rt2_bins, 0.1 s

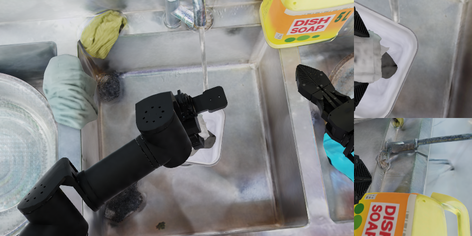R 473 -310 395, 87 40 -29, 42 -91 0, 0. L 439 -88 140, 9 -23 -97, -98 -18 -5, 64. Camera 155 -10 1229, 28 -3 -96, -10 -100 0

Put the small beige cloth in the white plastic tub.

0 128 128 128 128 128 128 255 128 129 126 129 127 128 68
